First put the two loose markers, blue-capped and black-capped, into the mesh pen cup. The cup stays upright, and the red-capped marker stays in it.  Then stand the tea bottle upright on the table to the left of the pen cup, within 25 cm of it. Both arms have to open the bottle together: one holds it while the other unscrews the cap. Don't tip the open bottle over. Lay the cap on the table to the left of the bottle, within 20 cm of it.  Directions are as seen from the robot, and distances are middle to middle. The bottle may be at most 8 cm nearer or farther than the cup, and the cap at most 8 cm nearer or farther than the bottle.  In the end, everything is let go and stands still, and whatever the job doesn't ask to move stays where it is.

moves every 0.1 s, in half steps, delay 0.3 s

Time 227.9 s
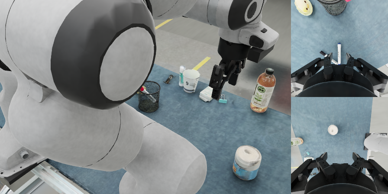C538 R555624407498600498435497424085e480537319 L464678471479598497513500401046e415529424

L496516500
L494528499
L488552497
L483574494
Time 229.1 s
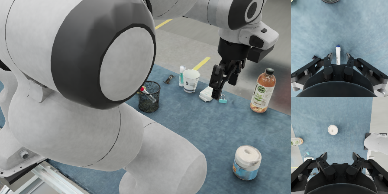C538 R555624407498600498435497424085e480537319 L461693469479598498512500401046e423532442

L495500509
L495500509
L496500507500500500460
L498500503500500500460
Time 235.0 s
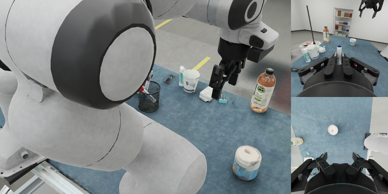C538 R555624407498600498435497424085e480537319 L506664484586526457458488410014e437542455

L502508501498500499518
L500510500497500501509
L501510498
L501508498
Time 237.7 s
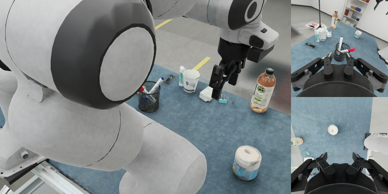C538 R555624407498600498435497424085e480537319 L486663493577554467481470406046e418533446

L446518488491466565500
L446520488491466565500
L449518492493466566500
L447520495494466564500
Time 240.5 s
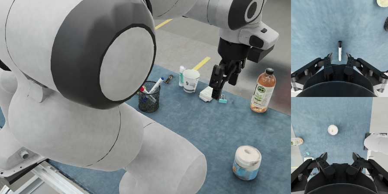C538 R555624407498600498435497424085e480537319 L452678490472590466578500438046e423534446

hold
L499512494
L496526488
L489548479
L484570472
L484576469
L484574469
L490558475501498494500
L495542481501498494500
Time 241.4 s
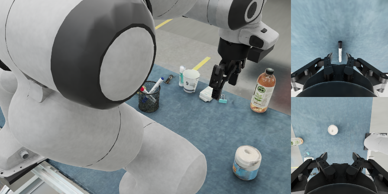C538 R555624407498600498435497424085e480537319 L450684488471589465578501437046e426535448

L500524488502498492500
L504514493502498492500
L506508494502498492500
L506506494501498491500
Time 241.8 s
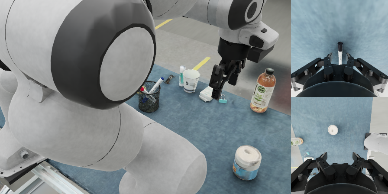C538 R555624407498600498435497424085e480537319 L448692485469589465578502437046e430537451

L504506493501498491500
L504506493501498491500
L501504494501500494460
L500502496500500496460
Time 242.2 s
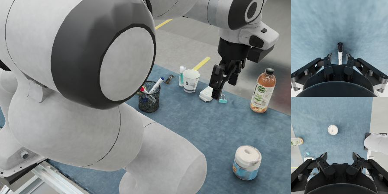C538 R555624407498600498435497424085e480537319 L448692485470589466578502437046e431538452

L500498496499500497460
L501496498499500497467
L497498501500500500477
L497498501500500500486
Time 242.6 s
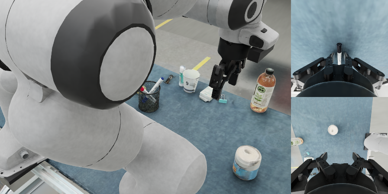C538 R555624407498600498435497424085e480537319 L448693484472590466578501438028e431538452

L497498501500500500487
L497498501500500500487
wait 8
L502476501
L502454501
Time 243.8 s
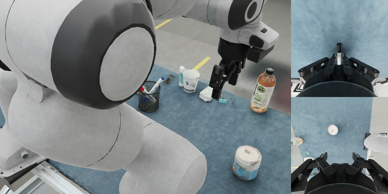C538 R555624407498600498435497424085e480537319 L448693484473590466579500438014e430537451

L504404500
L507360500
L518344502501506491490
L528346503501512479490
L534370502500524462490
L532396498498534450490
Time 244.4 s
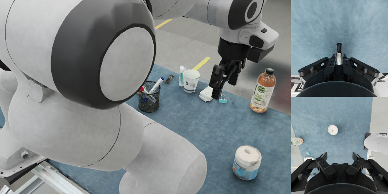C538 R555624407498600498435497424085e480537319 L450683485474590465578498437014e423534445

L535416493495540443490
L538428488494542438490
L545434488493542435490
L551436489494542433490
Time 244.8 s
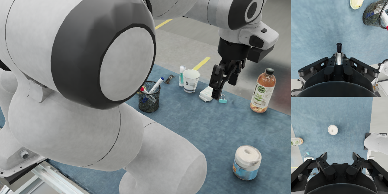C538 R555624407498600498435497424085e480537319 L456664487487594469568486428014e407529433

L556438492496544434490
L560440494496544434490
L562440494496544434490
L562438494494544433490
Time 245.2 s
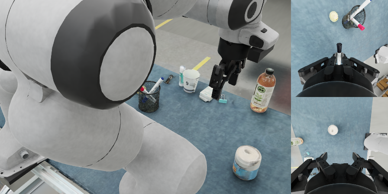C538 R555624407498600498435497424085e480537319 L462654487511594467542466416014e396529427

L565438498493546435490
L567436501493546435490
L572440504495546436490
L575446508495546436490
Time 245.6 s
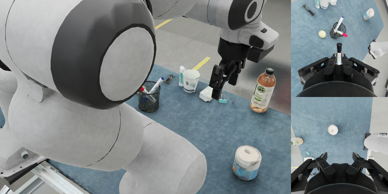C538 R555624407498600498435497424085e480537319 L470646487534586462510456411014e390530427

L580460511494546438490
L582470515495548439490
L586484520497548440490
L589496524499548441490
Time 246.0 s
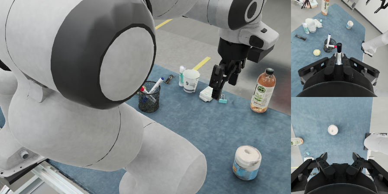C538 R555624407498600498435497424085e480537319 L479637486553570451474458413014e390530431

L588508526498548445490
L587518527500546446490
L571524525499538460490
L556526523499530471490
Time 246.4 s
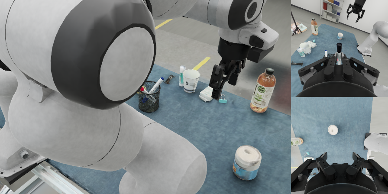C538 R555624407498600498435497424085e480537319 L489631485561549438444472422014e404530440

L535522519498520485490
L524512515498514492490
L514504511498508496490
L512498507497506498490
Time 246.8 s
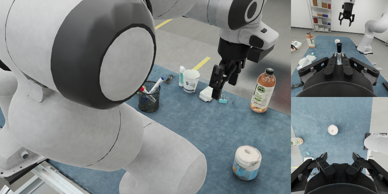C538 R555624407498600498435497424085e480537319 L498633487559536428427486433014e424534447

L511496505496504500490
L511498502496504500490
L512502500
L509506501
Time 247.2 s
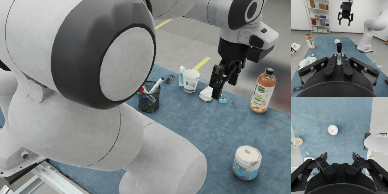C538 R555624407498600498435497424085e480537319 L499634488558535427425489435014e430536449

L506506501
hold
hold
L497496501
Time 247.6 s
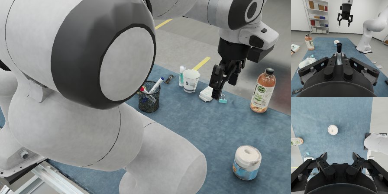C538 R555624407498600498435497424085e480537319 L500634488557533425424488436014e431537450

L498494499
L499494497
L499496497
L499496497
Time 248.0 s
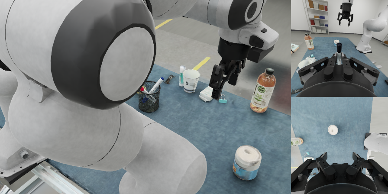C538 R555624407498600498435497424085e480537319 L501635489557534425424487437014e433538451

L499496497
L499496497
L499496497
L499496497
L498498496
L498500496
L498502496
L498502496
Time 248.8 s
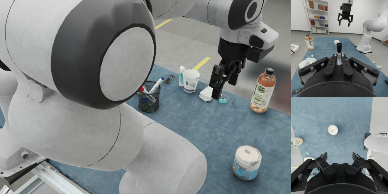C538 R555624407498600498435497424085e480537319 L501634489557533425424488437014e432538451

L498502496
hold
hold
hold
hold
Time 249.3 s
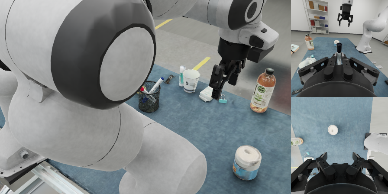C538 R555624407498600498435497424085e480537319 L501634489557533425424488436014e432538451

hold
L501518498
L502534497
L502564492
L504590490
L504610490
L502620492
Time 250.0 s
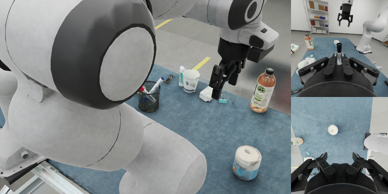C538 R555624407498600498435497424085e480537319 L500635488557533425424487436014e432538451

L503624495
L501622498
L502612501
L502604501
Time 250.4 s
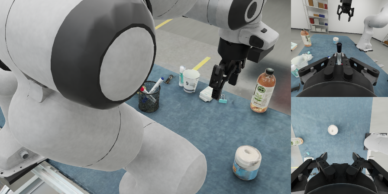C538 R555624407498600498435497424085e480537319 L500647485556534425424486437014e438541453

L502582504
L505562508
L506540513503500495490
L508526517505500496490
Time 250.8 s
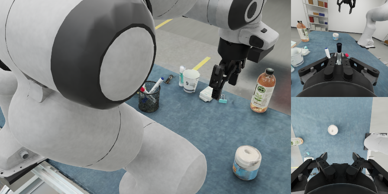C538 R555624407498600498435497424085e480537319 L499662482556534425424485437014e445547457

L507518519505500496518
L508516517503500495518
L508514517503502495518
L507514516503502495510
